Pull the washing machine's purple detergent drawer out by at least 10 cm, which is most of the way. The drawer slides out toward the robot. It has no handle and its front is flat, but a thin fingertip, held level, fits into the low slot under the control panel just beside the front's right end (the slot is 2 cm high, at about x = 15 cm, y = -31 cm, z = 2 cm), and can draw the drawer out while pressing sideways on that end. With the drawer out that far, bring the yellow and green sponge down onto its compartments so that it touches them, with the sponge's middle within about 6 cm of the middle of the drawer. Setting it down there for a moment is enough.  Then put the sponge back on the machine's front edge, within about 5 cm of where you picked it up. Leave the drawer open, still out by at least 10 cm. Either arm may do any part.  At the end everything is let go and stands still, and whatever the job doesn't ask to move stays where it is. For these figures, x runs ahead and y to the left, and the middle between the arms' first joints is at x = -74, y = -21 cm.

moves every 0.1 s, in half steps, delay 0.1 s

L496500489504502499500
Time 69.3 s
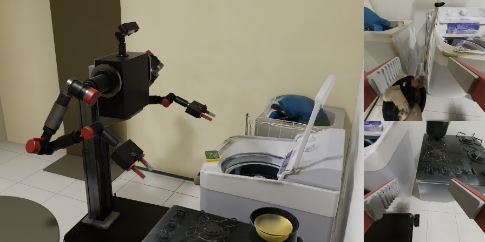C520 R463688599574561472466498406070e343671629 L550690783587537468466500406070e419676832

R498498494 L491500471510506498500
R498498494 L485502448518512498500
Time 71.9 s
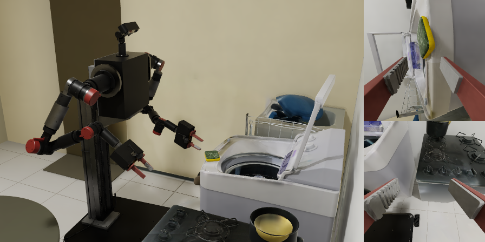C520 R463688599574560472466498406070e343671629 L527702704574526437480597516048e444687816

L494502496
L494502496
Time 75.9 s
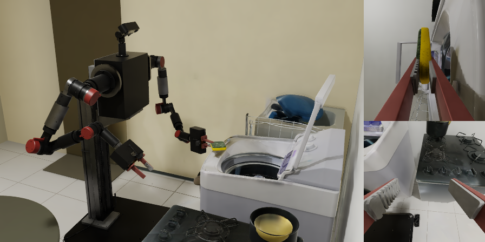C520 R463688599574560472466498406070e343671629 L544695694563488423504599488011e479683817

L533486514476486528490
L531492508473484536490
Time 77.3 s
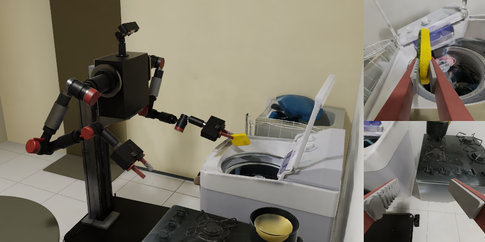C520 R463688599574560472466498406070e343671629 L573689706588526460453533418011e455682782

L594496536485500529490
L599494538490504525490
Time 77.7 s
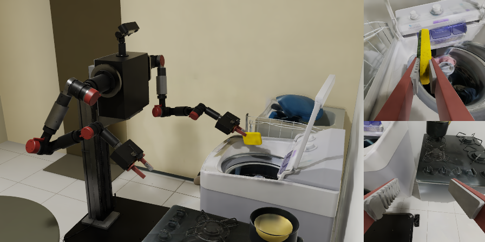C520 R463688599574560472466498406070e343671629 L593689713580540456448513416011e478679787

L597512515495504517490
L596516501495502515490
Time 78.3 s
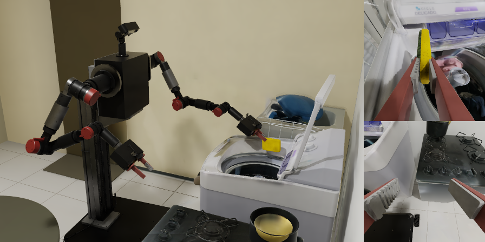C520 R463688599574560472466498406070e343671629 L620698713572550452444501417011e506663787

L517504489
L504502499
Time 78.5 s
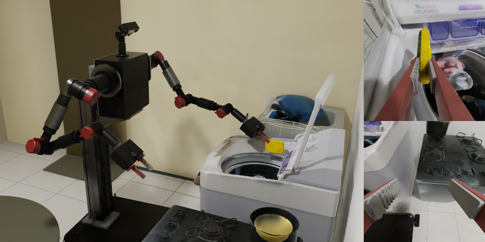C520 R463688599574560472466498406070e343671629 L623699711571550451444500417011e509660785

hold
hold
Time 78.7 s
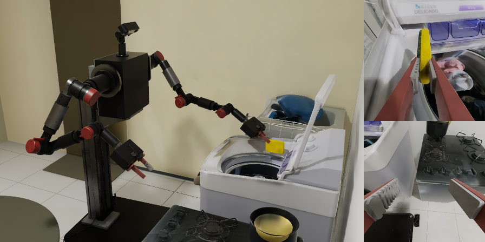C520 R463688599574560472466498406070e343671629 L623699711571550451444500417011e509659785

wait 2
L504498499
L506498498
L506498498
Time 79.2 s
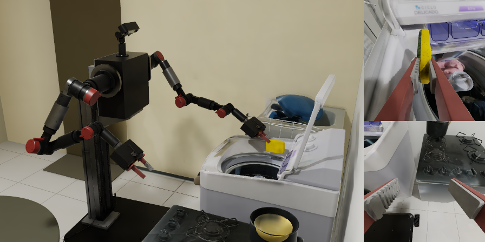C520 R463688599574560472466498406070e343671629 L624699711571550451444500417011e510659785

L506498498
L508498497
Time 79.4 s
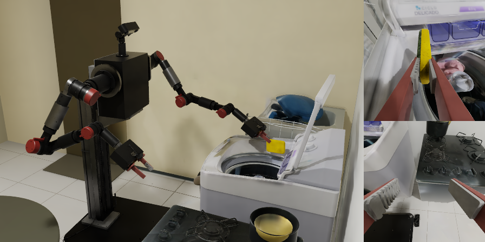C520 R463688599574560472466498406070e343671629 L625699710571550451444500417011e510658784

L508498497
L507498495
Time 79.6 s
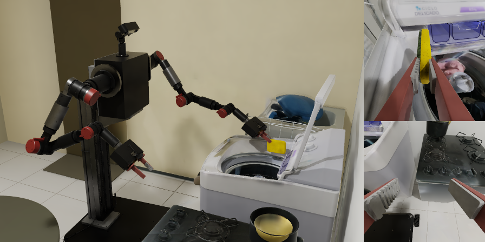C520 R463688599574560472466498406070e343671629 L626699710571550451444500417011e511657784

L505498496
L505496496
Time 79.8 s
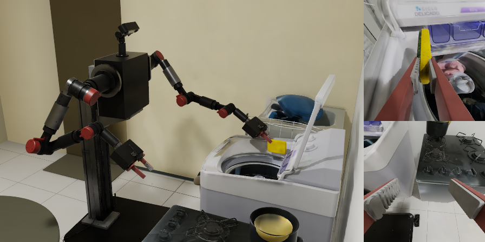C520 R463688599574560472466498406070e343671629 L626699710571550451444500417011e512656783

L508498497
L508498497
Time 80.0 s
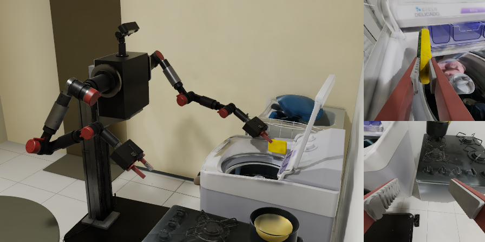C520 R463688599574560472466498406070e343671629 L627698709571550451444500417011e512655783

L506498498
L506498498
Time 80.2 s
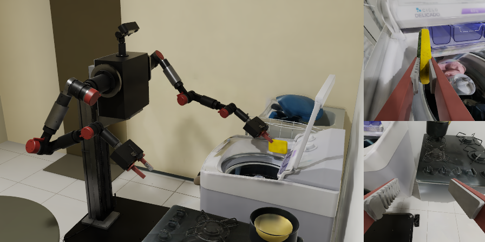C520 R463688599574560472466498406070e343671629 L627698709571550451444500417011e513654782

L508498497
L507498495
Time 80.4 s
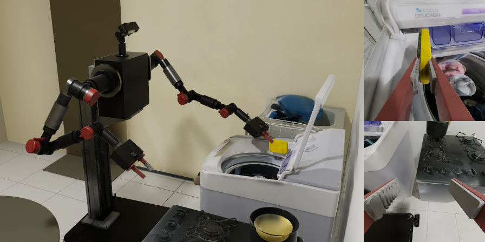C520 R463688599574560472466498406070e343671629 L628698709571550451444500417011e513653782

L507496495
L506498498
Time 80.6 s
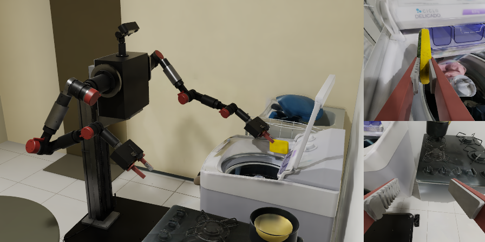C520 R463688599574560472466498406070e343671629 L629698709571550451444500417011e514651781

L506498498
L505498496
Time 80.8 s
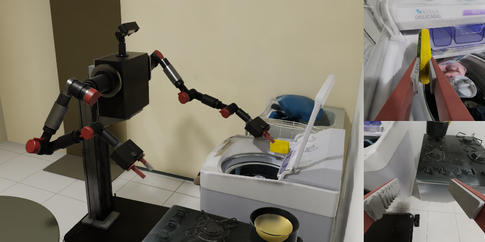C520 R463688599574560472466498406070e343671629 L629698708571550451443500417011e515650781

L505498496
L504500499
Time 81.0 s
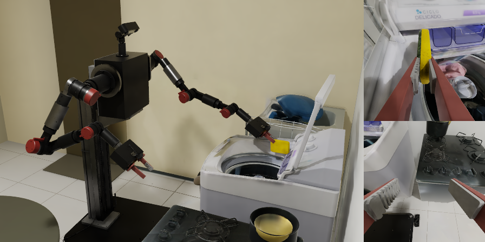C520 R463688599574560472466498406070e343671629 L630698708571550451444500417011e515649780

L504500499
L506498498
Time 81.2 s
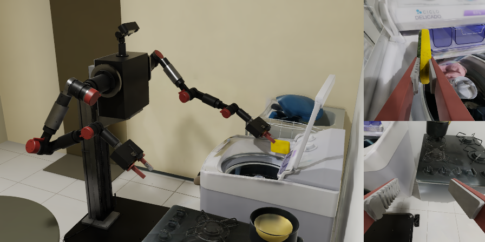C520 R463688599574560472466498406070e343671629 L630698708571550451444500417011e516648780

L506498498
L505498496
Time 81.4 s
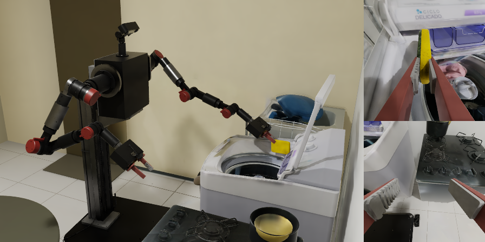C520 R463688599574560472466498406070e343671629 L631698708571550451444500417011e516647779

L505498496
L500500500
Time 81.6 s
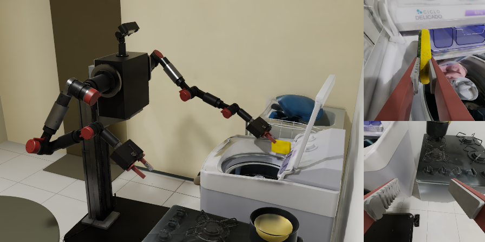C520 R463688599574560472466498406070e343671629 L631698708571550451444500417011e517646779

L500500500
hold
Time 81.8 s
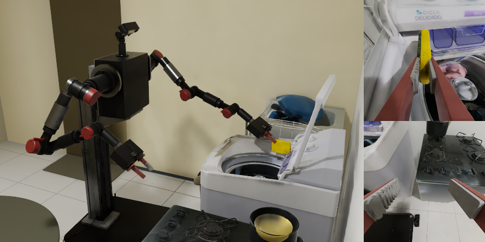C520 R463688599574560472466498406070e343671629 L631698707571550451444500417011e517646779

L498500501
hold
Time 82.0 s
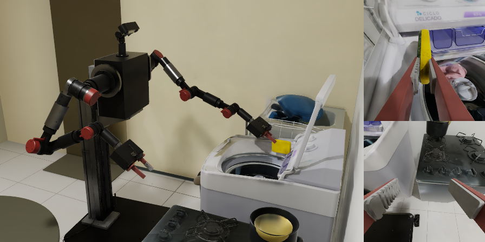C520 R463688599574560472466498406070e343671629 L631698707571550451444500417011e517646779

L497500492
L492500484
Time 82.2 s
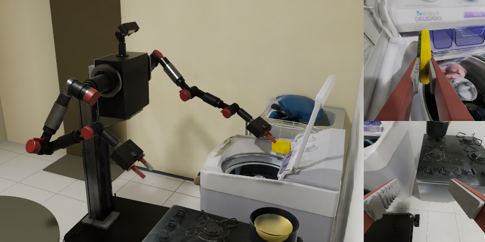C520 R463688599574560472466498406070e343671629 L631698707572550451444500417011e517646778

L489500481
L489500481
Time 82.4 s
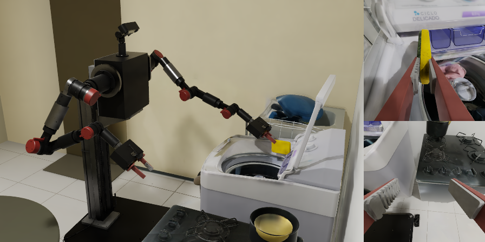C520 R463688599574560472466498406070e343671629 L630698706572550451444500417011e516646777

L494500489
hold
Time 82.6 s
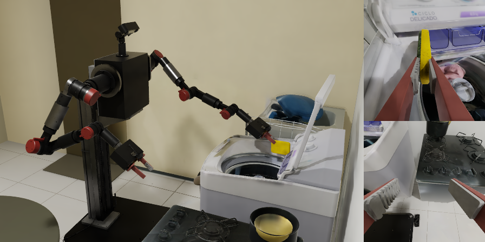C520 R463688599574560472466498406070e343671629 L629698704572550452444500417011e515646776

hold
hold
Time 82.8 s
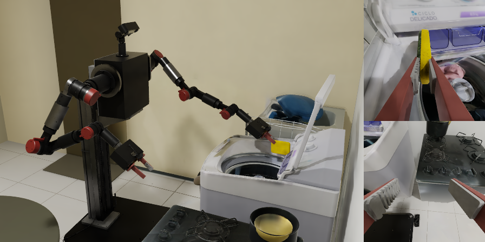C520 R463688599574560472466498406070e343671629 L629698704572550452444500417011e515646776

L494500496
L492500495
L489502498
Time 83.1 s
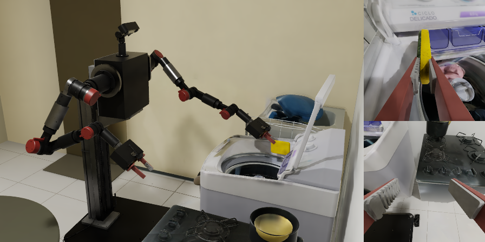C520 R463688599574560472466498406070e343671629 L629698704572550452444500417011e515647776

L487500499
L485502501
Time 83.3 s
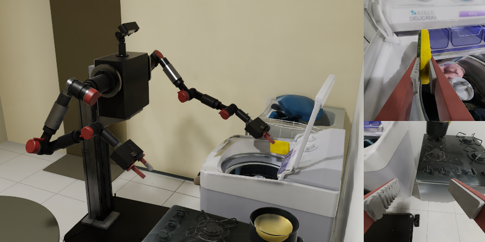C520 R463688599574560472466498406070e343671629 L628698705572550452445500417011e514649777

L485502501
L485502501
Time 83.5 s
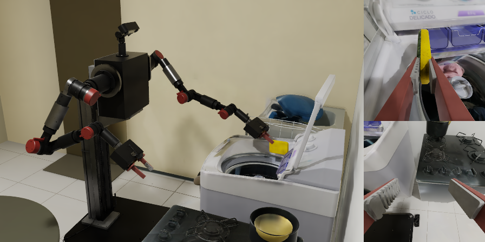C520 R463688599574560472466498406070e343671629 L627698705572550452445500417011e512651778

L485500501
L488502502
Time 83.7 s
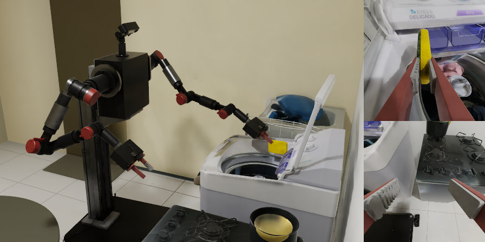C520 R463688599574560472466498406070e343671629 L625698705572550452445500417011e511654779

L491502503
L500502513
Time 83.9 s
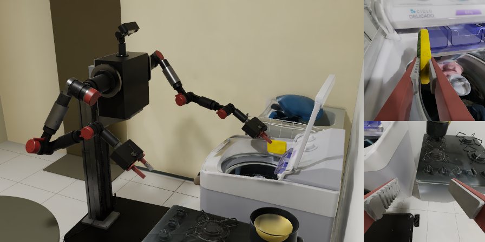C520 R463688599574560472466498406070e343671629 L624698706572550452444500417012e510655780

L508502523
L519498510
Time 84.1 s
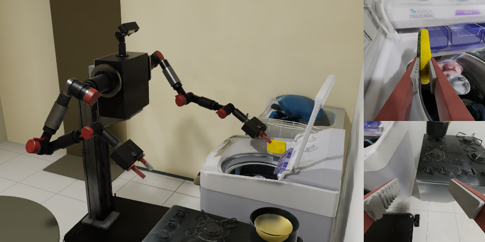C520 R463688599574560472466498406070e343671629 L624698707572550451444500417011e510656781

L524496495
L523494487
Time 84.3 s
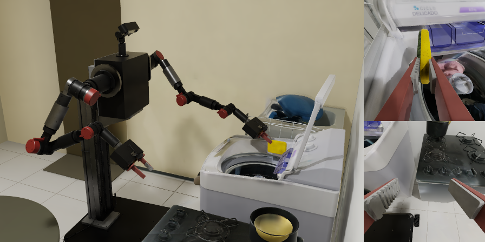C520 R463688599574560472466498406070e343671629 L626699708571551451444500417011e512654781

L519492482
L506494481
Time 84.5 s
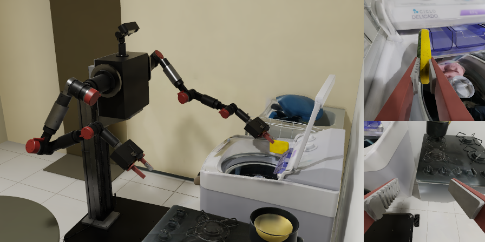C520 R463688599574560472466498406070e343671629 L628698706571550451444500417011e514650779

L494494479
L493498488
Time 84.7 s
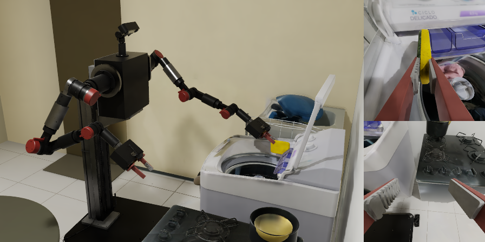C520 R463688599574560472466498406070e343671629 L629698705571551452444500417011e515647777

L499500496
hold
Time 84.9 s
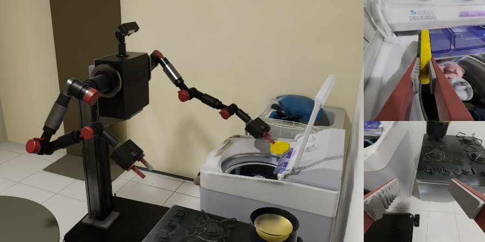C520 R463688599574560472466498406070e343671629 L629698704572551452444499417011e515647776

hold
hold
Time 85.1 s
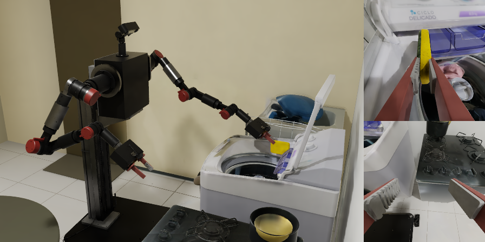C520 R463688599574560472466498406070e343671629 L629698704572551452444499417011e515647776

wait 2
L495498498
L492498496
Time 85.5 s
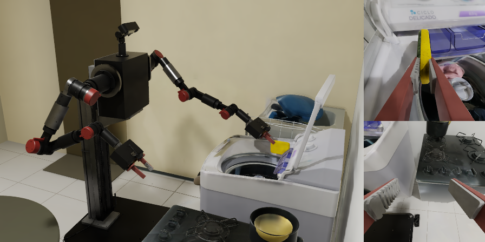C520 R463688599574560472466498406070e343671629 L628698704572551452444499417011e514647776

L484502502
L475500507
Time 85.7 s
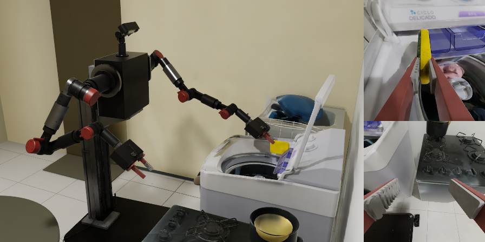C520 R463688599574560472466498406070e343671629 L628697704572551452445499417011e513649777

L479506508
L481502507
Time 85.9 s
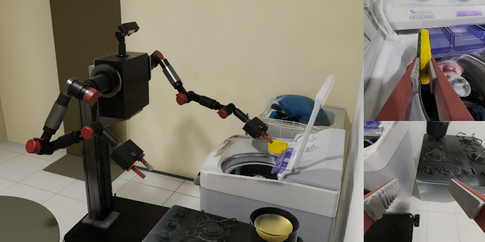C520 R463688599574560472466498406070e343671629 L625697705572551452445499417011e511654779

L475500507
L475500507
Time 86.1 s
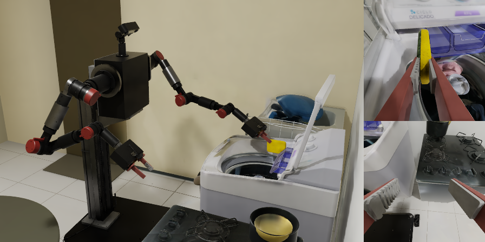C520 R463688599574560472466498406070e343671629 L623697706572550452445500417011e509657780

L474504510
L474504510
